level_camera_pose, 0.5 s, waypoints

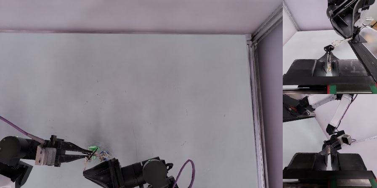R -138 766 -67, -96 1 -29, -14 -89 44, 7. L -156 828 -10, 100 0 -9, -9 -1 -100, 7. Camera 1016, 0 98 20, 100 0 0
R466691233404501471486411544007 L461707248600500491491499400007

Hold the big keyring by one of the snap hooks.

R466691234404500473488410541000 L461707247599500489489498401000
